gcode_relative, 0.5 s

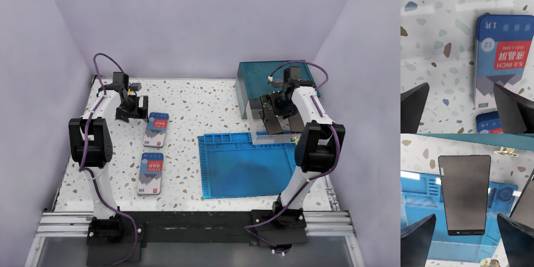R 395 -353 136, 35 5 -94, 14 -99 0, 85. L 465 244 73, 33 -19 -92, -16 -98 15, 86. Camera -158 30 957, 51 -6 -86, -8 -100 2

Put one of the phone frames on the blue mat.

T1 G91 G1 X0.2 Y0.1 Z-12.0 A0.0 B0.0 C0.0 S86.4
